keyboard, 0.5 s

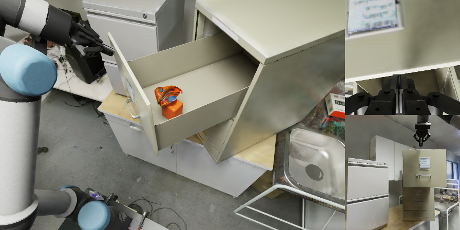R -184 325 461, 66 69 29, -31 -10 95, 1. Camera 1105, 0 81 59, 100 1 0

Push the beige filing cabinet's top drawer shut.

> d12 f42 w22 k1 q3 l3 x1
